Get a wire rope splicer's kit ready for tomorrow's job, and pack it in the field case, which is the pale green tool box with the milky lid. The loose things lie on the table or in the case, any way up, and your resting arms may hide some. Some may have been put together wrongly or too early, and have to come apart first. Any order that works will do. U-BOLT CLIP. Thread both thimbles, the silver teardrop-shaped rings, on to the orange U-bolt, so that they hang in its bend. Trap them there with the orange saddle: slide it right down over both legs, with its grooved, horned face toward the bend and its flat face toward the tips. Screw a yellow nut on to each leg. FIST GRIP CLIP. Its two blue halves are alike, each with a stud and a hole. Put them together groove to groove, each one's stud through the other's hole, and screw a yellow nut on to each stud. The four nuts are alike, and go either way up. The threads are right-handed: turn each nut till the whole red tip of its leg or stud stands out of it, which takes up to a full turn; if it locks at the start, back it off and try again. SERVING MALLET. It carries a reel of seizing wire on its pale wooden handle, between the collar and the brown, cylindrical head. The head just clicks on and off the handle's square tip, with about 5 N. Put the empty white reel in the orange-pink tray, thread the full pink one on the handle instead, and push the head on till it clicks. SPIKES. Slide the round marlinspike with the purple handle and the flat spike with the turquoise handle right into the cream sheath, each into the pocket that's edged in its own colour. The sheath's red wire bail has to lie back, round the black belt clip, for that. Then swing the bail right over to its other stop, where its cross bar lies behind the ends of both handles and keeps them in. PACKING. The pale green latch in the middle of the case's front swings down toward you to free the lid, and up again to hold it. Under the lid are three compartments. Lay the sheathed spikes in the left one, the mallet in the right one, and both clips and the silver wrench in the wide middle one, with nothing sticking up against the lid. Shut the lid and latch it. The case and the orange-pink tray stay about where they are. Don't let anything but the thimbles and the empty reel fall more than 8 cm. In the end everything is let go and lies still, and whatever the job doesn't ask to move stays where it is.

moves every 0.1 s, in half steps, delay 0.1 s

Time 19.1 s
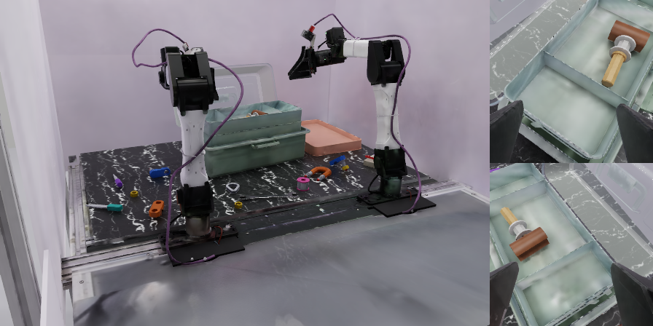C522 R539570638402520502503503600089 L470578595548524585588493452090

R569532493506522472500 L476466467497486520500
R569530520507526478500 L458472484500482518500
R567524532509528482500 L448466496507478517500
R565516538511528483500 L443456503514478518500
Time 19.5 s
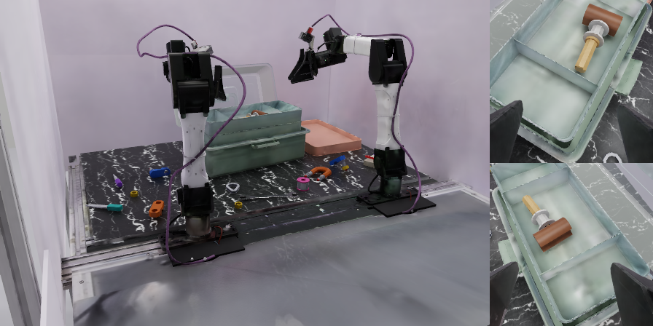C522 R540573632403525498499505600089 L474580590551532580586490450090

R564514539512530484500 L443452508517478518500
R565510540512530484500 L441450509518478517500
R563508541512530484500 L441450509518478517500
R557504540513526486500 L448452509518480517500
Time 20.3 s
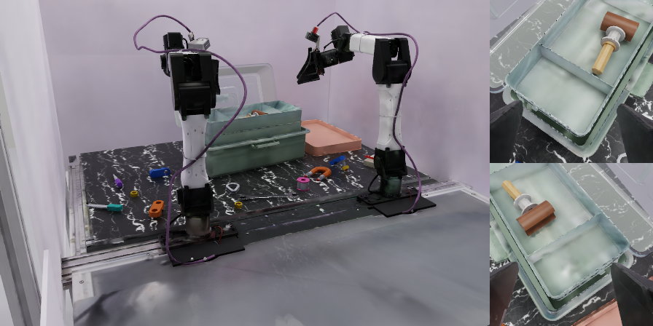C522 R547573636406531511511499599089 L469573590541529586590500457090

R499508503 L496506505
R496504502 L500506504
R496504500 L502506504
R496502500 L502506504
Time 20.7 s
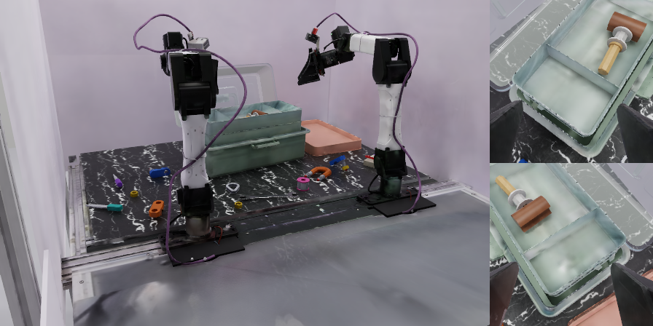C522 R548574636406532512512498599089 L468573591540529587591501458090

R496502500 L503506501
L503508501
L503508501
L503508501
L503506501
L502504499
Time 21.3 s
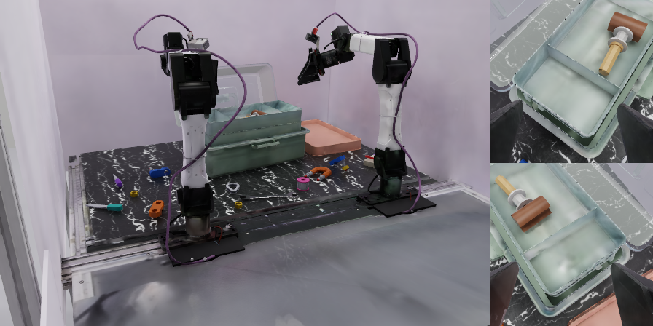C522 R548574636406532512512498599089 L468573591540530587591501458090

hold
hold
hold
hold
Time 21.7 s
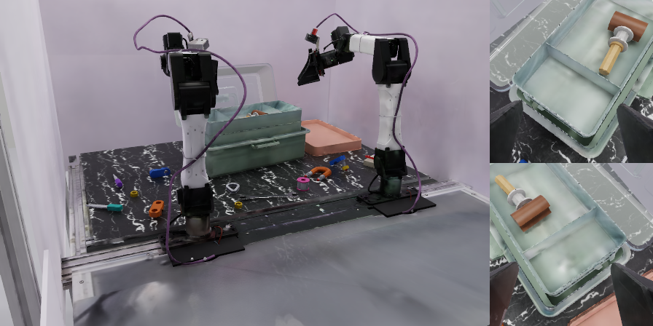C522 R548575637406532512512499599089 L468574591540530587591501458090

hold
hold
L516524512488510507490
L527550526478516514490
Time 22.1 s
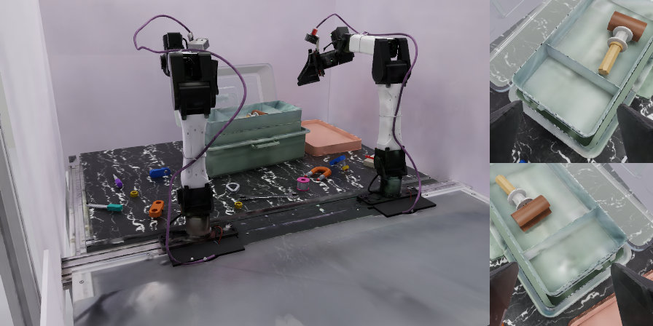C522 R548575636406532511512499599089 L468574591541530586590501457088

L553556544470528525473
L576556550468538533480
L593542548472542537467
L592532542478542539480
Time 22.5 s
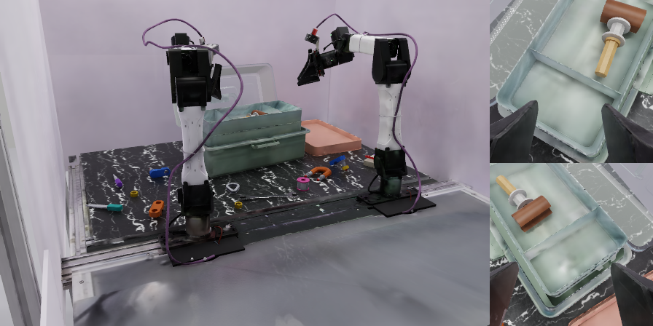C522 R548575636406532511512499599089 L475580601549542576583503445059

L593538530479542538479
L594542523482542539492
L575560510478532532494
L554572499477524526500
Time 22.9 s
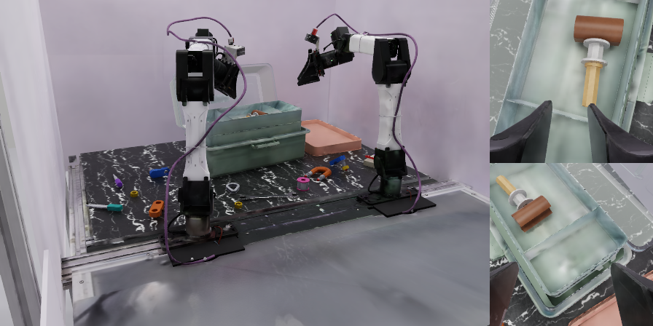C522 R548575636406532511512499599089 L493583611558556560565513425035

L523564488478512518500
L506546486484504513500
L498520488492500511500
L501504488496500509500
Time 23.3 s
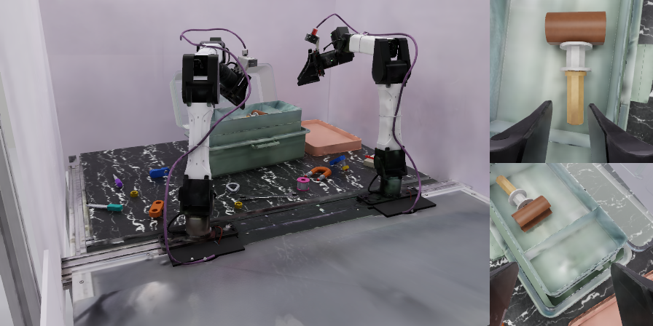C522 R548575636406532511512499599089 L497591611558563552560510421035

L501504488497500506500
L501502488497500506500
L502500490498500505500
L503500489498500505500
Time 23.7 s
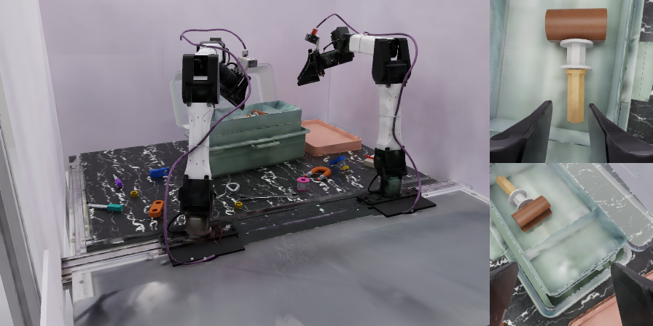C522 R548574636406532511512499599089 L497592610557564551560510421035

L500500491
L500498491
L501496493
L503494494
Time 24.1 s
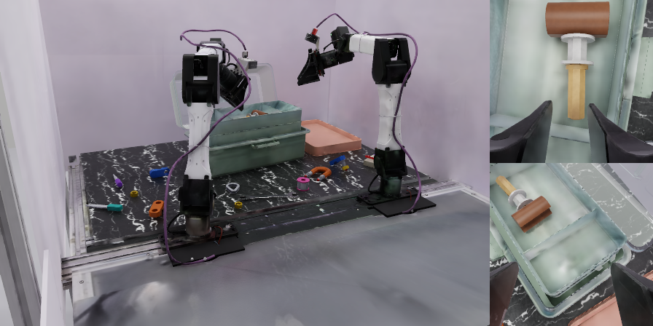C522 R548574636406532511512499599089 L496593610555566551561510421035

L503494496
L503494496
L501494497
L501494497
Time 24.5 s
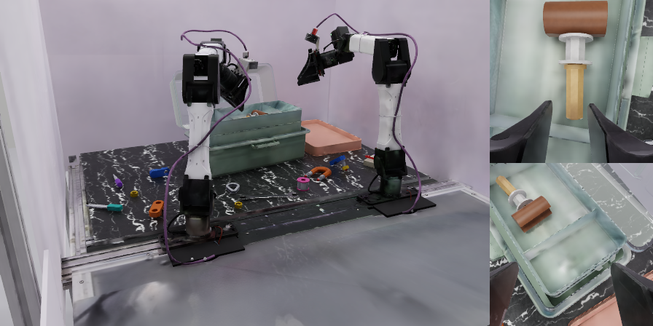C522 R548574636406532511512499599089 L496593609555566551561510421035

L502492499
L500492500
L500494500
hold
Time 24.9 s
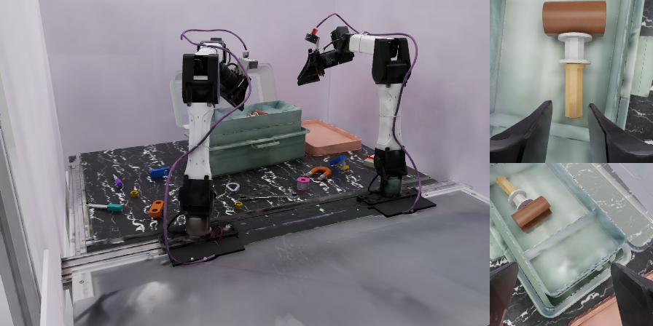C522 R548574636406532511512499599089 L496592609555566551561510421035

hold
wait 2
L504512500488500502500
L508524498477498503500
L515538510475500504500
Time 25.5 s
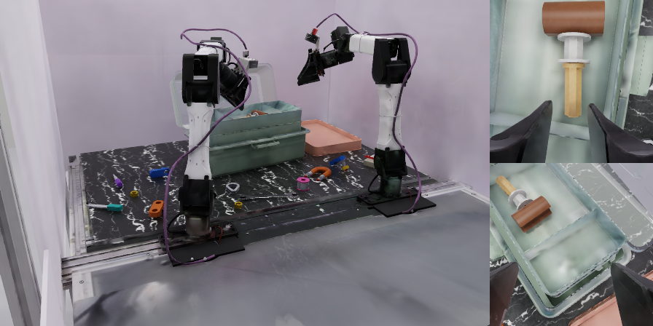C522 R548574636406532511512499599089 L497590609555566551560510421035

L516568521473500505500
L510586515477498503500
L504580512483498502500
L499564503489496501500
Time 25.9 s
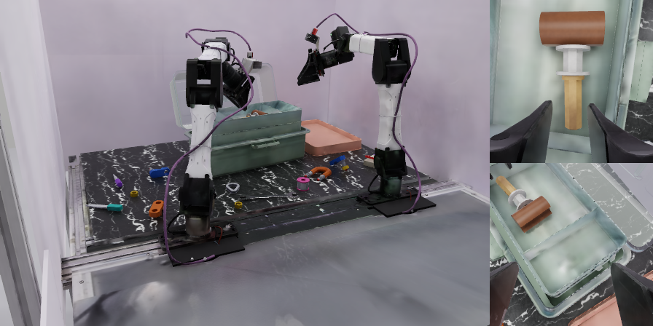C522 R548574636406532511512499599089 L499596611555571545559505419035

L498544505496496500500
L499538507496498500500
L499530507494498501500
L500516509
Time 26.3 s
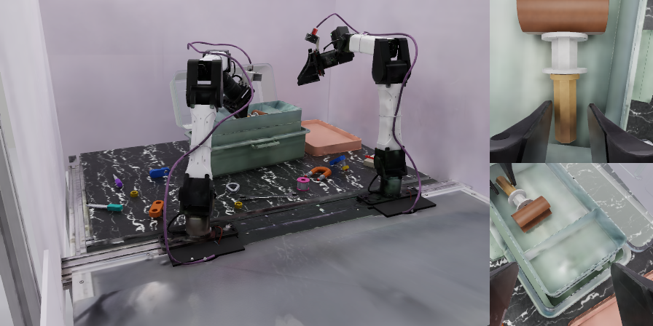C522 R547574636406532511512499599089 L499604610554573542559502419035

L499514507
L499514507
L499514507
L499514507
L499514507
L499514507498498501466
L499514507497498499466
L501514506497498499479
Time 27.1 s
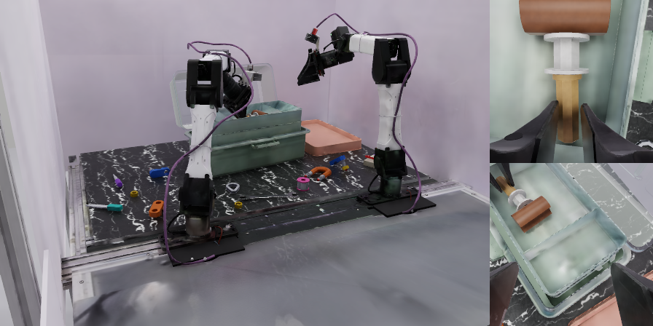C522 R547574636406532511512499599089 L499604611554573542559502420020

L500514504496498500482
L502514504496498500482
L500514500496500500482
L500514496
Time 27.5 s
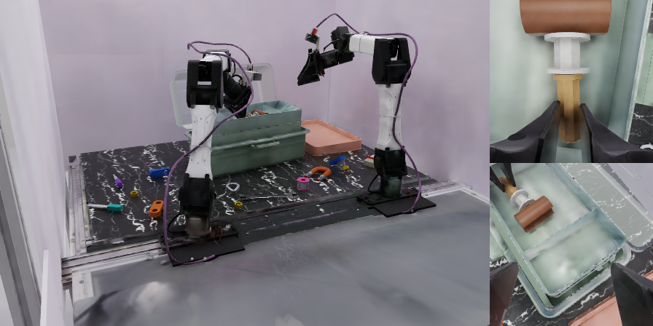C522 R547574636406532511512499599089 L499604612554572543560502420020

L500514496
L500512496
L500512496
L500512496
L500512496
L500512496
L500512496
L500512496
L500510496
L500510496
L500508496
L500508496
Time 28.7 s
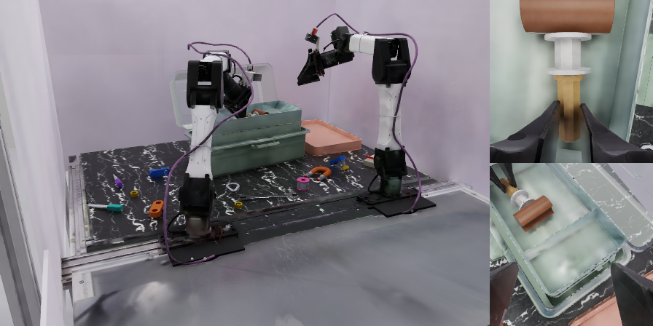C522 R547574636406532511512499599089 L499604612554573542560502420020

L499506494
L499504494
L499504494
L499504494
L499504494
L499504494
L500504496
L500502496
L500502496
hold
L501484502
L501468506
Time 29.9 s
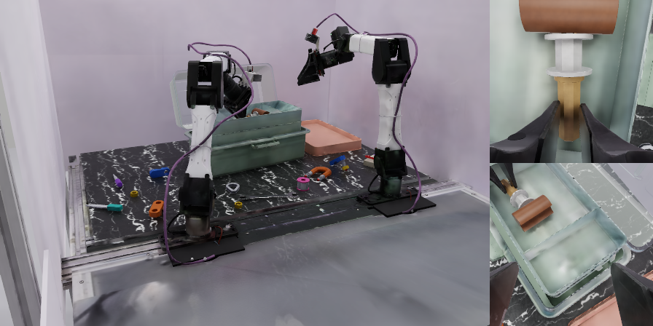C522 R547574636406532511512499599089 L499605612554573542560502420020

L497418515522498495490
L490370519544498490490
R508508519492538498500 L480342509555490489490
R513516536483576493500 L473312501560486489490
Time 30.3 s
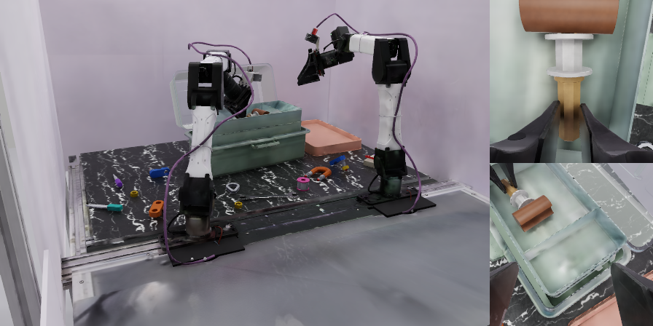C522 R548574637406532513513500599089 L499605611554574541560500420020

R528538519468614487500 L446274488553464490490
R536540495462638484500 L421238483550442492490
R552546457460648480500 L449256450545436492490
R573554436458654477500 L485288413539438493490
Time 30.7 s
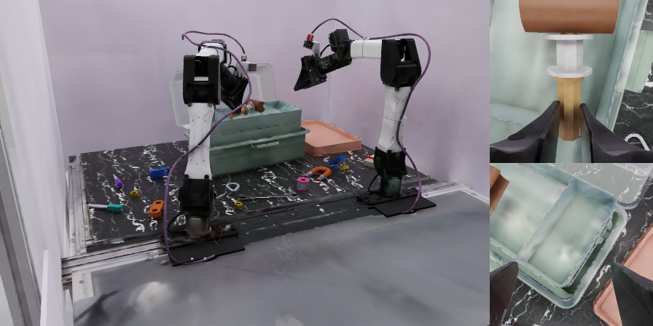C522 R549582633426547549560512579089 L492589607546571554573505432020

R581554427461652478500 L525342371534448491490
R585556421464650479500 L549370365534456491490
R567578430465632473500 L552392384535462488490
R552588441466614470500 L540402413536462487490
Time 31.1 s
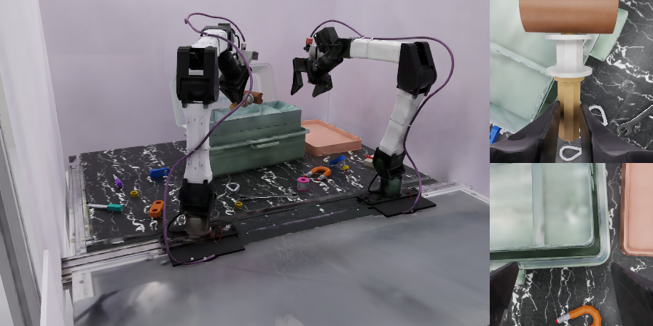C522 R552587618467564569594517530089 L498583580533575557583505445020

R539578463474598473500 L532410433538462487490
R531572472480588475500 L531416438539460484490
R529562478486574474500 L530420437539458484490
R526548481490564476500 L533422430538456482490
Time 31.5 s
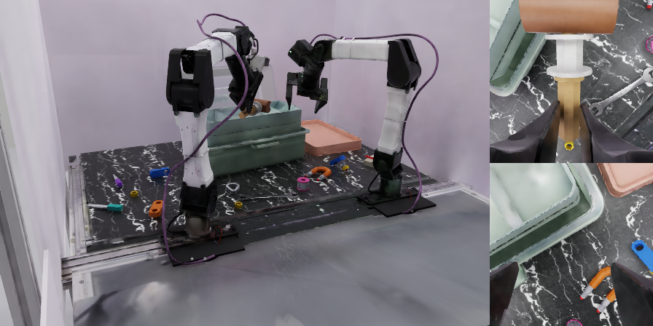C522 R551597612496576565599510494089 L504585566525578558588507453020

R528532489496550480500 L540430422538452478490
R532524492499540480500 L543442411534446475490
R533512494504526482500 L553460404531444472490
R530504497505516484500 L559468406531442468490
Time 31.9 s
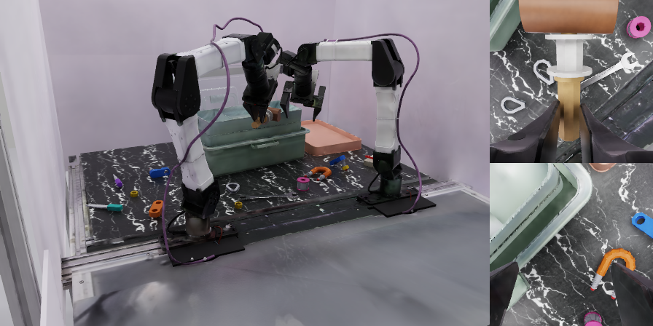C522 R550603610514580558595505471089 L515588544515577562592511463020

R528500501507510483500 L569490416528442467490
R526498502507506483500 L577508423522440465490
R525498505507504483500 L588530444519440463490
R524500503507504483500 L597548460515442460490
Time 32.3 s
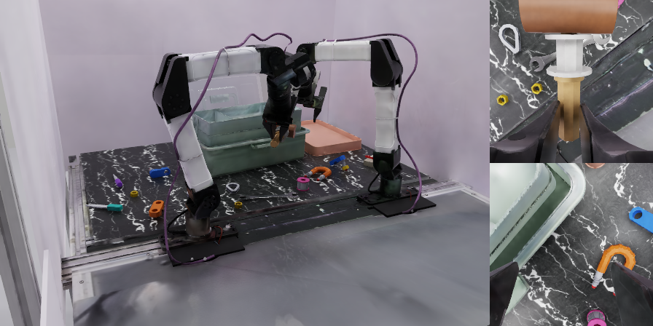C522 R551603610516580557595504468089 L527598525506577564596512476020

R521500505506502486500 L585564511514442458490
R515500503505502488500 L578568558512444455490
R511498503502500492500 L556558613513452457490
R506500503 L545548648517462459490
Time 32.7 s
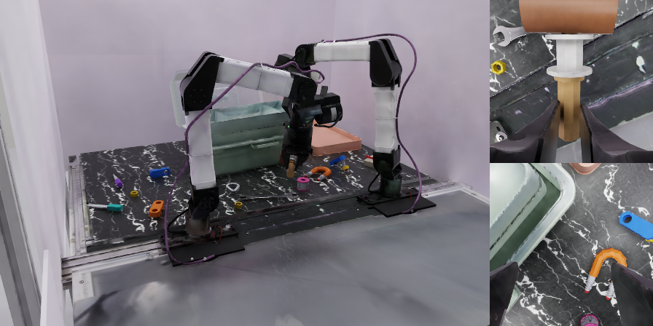C522 R554603610522578559594499467089 L533618524490579561599514497020

L527530667518470461490
L521520672517480464490
L519502680520484465490
L519486689522488465490
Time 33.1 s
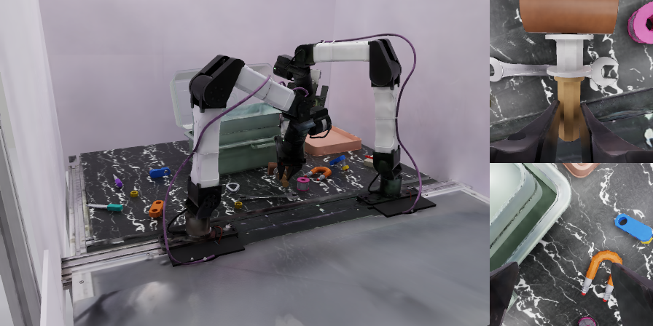C522 R554603610523577559594498467089 L528632545482581556598511515020

L515478682524488469490
L514472676528490472490
L520474648529492473490
L524482621530494475490
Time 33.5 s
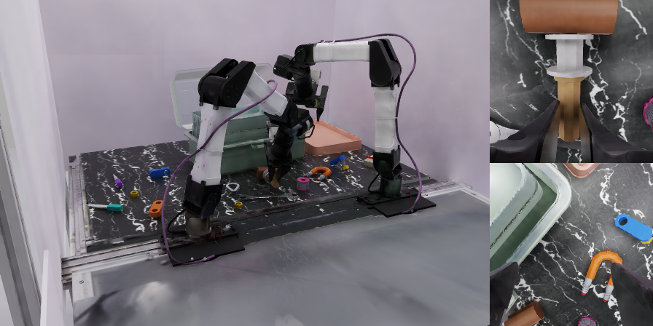C522 R554603610523577559594498467089 L522641563479583552597510523020

L531484588528496476490
L534488564525498478490
L533490550524498481490
L531494540520498483490
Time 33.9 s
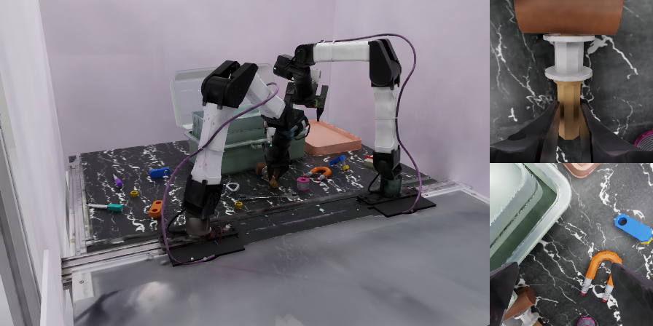C522 R554603610523577559594498467089 L523643569481580556597507523020

L529494537517498482490
L529494537517498482490
L529494537516496483490
L529494537516496483490
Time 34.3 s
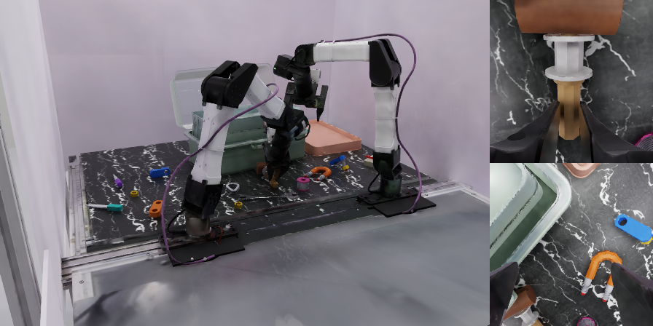C522 R554603610522577559594498467089 L523643569481580557597507522020

L529494537516496483490
L529494537516496483490
L529494537516496483490
L529494537516496483490
L528494535516496483490
L528494535516496483490
L529494537516496483490
L529494537516496483490
L529494537516496483490
L500500500500500500490
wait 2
L500500504
L500498504502498499514
L500498504502498499514
L500500504502498499513
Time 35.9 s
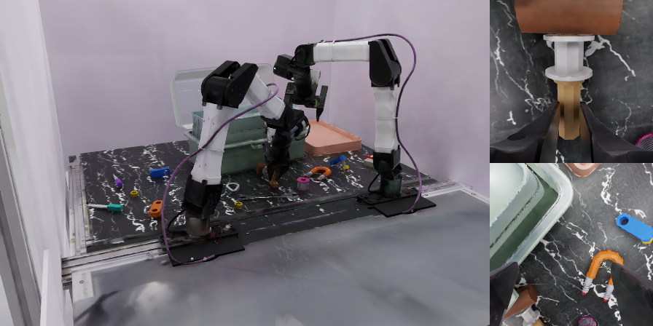C522 R554603610522578559594498467089 L522644568480581556597509522026

L508482516508498494500
L513454520510498490500
L515432519510500490500
L515418519510500490500
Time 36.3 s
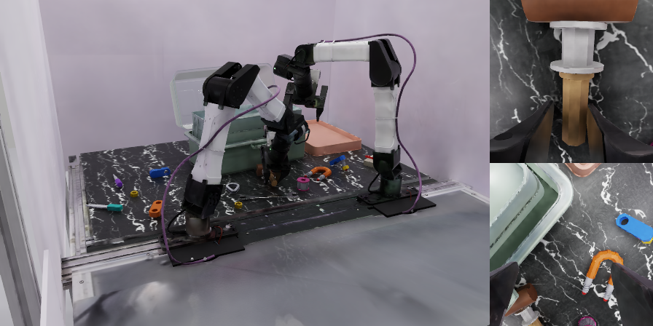C522 R554603610522578559594498467089 L521645567478582554597512522033

L518406522512500489500
L522406529518498486500
L525410534520498483500
L526418536522498482500
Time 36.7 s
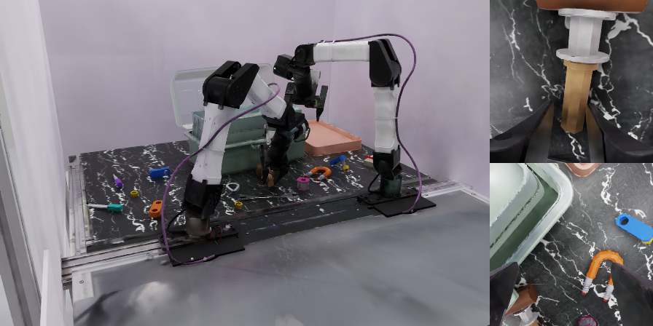C522 R554603610522578559594498467089 L520643564475583549596517521033

L527422538522498482500
L531422540524498481500
L531422542525498480500
L530430539524498481500
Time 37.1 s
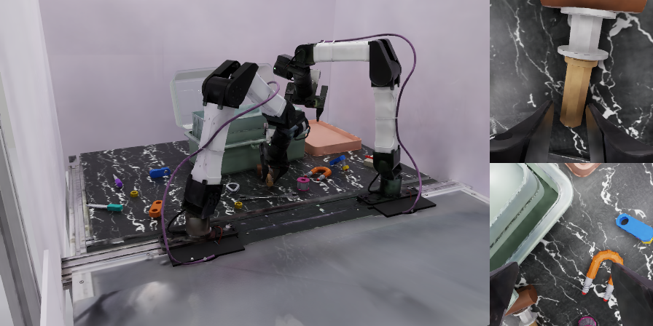C522 R554603610522578559594498467089 L521640565477583551597514521033

L519448528518500486500
L512476518511500492500
L505498509
L499508503
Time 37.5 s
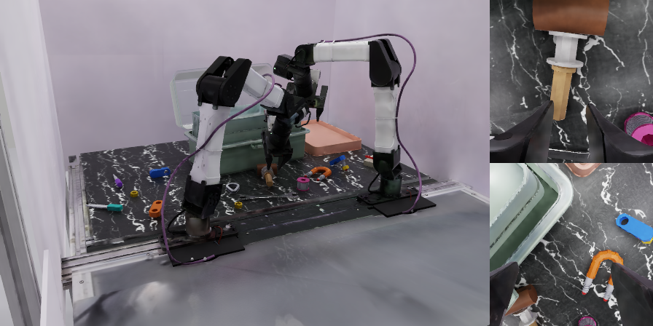C522 R554603610522578559594498467089 L524632569483580557597506522033

L496510500
L495510498
L494510497
L494510497
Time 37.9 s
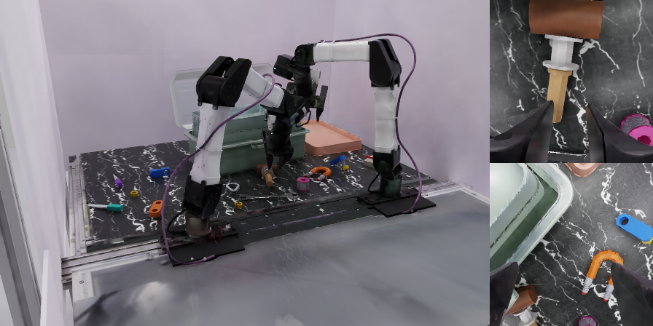C522 R554603610522578559594498467089 L524632569483580558598504522033

L493510495
L494510497
L494508497
L496506500
